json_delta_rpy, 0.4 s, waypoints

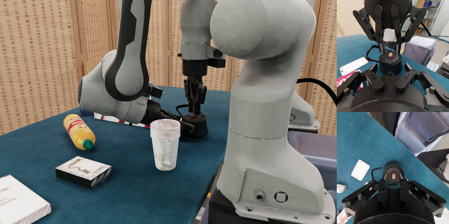R 219 25 94, -1 0 -100, -67 74 1, 34. L 239 53 50, -59 -70 -40, -76 65 1, 85. Camera -56 749 325, 43 -85 -30, -89 -45 -1

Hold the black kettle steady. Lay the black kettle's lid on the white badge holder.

{"right": {"position": {"x": 0.0, "y": 1.4, "z": -8.9}, "rotation": {"roll": 0.1, "pitch": -0.3, "yaw": 0.0}, "grip": 0.36}, "left": {"position": {"x": -8.1, "y": -10.5, "z": -1.6}, "rotation": {"roll": 0.0, "pitch": -0.2, "yaw": 0.2}, "grip": 0.95}}
